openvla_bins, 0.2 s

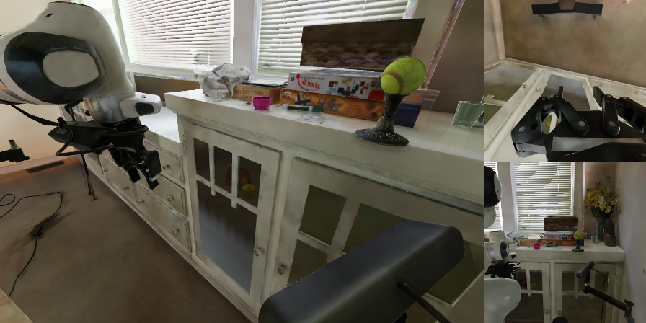R -243 50 496, 6 84 54, -89 -20 41, 61. Camera 136, 3 -89 -46

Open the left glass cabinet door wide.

138 137 136 131 129 129 179
